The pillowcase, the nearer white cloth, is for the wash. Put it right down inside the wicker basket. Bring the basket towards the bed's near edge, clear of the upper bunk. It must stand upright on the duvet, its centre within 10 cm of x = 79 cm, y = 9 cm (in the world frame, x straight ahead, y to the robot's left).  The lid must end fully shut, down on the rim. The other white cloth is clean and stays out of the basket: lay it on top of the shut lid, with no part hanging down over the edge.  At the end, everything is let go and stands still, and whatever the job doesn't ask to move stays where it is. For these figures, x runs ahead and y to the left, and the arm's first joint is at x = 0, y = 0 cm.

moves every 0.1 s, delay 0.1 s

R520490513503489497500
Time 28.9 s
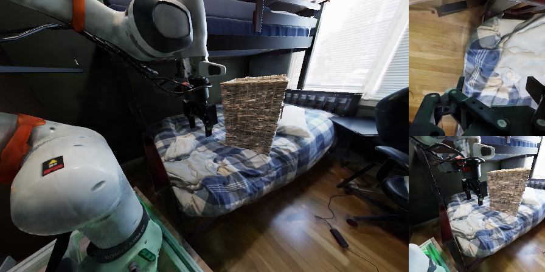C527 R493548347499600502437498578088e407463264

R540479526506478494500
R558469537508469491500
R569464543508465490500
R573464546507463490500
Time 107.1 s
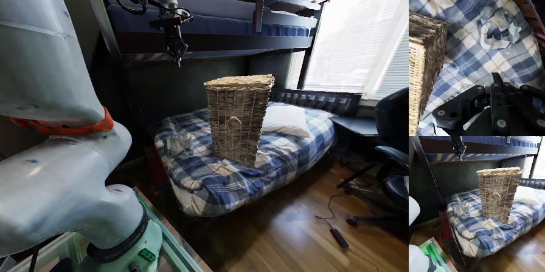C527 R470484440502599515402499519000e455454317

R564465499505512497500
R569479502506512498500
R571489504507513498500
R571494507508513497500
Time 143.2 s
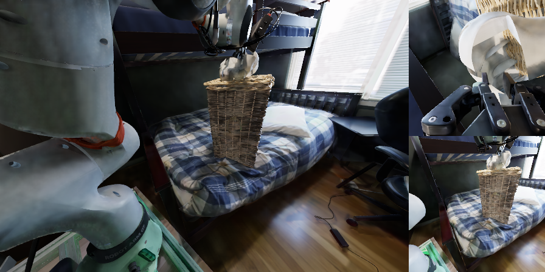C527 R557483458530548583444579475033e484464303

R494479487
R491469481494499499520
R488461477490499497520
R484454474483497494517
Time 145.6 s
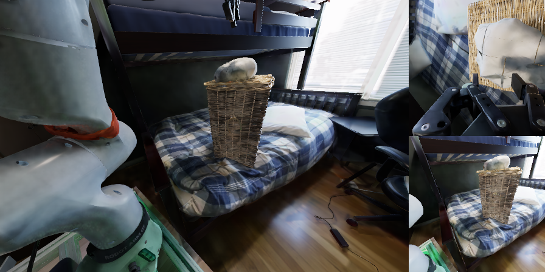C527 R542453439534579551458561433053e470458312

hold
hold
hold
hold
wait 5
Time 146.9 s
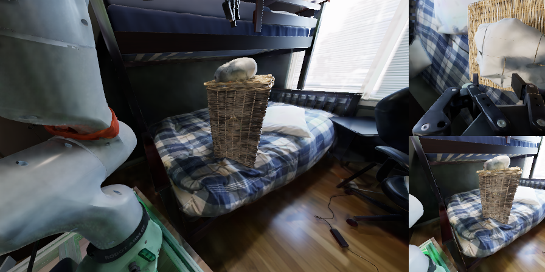C527 R542453439534579551458561433053e470458311

hold
hold
hold
hold
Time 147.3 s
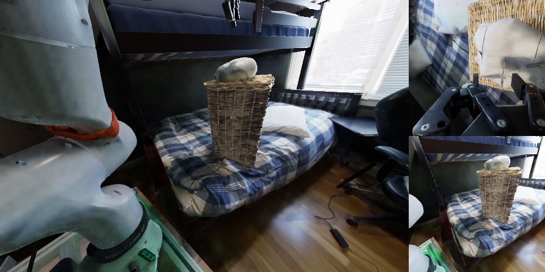C527 R542453439534579551458561433053e470458311

done
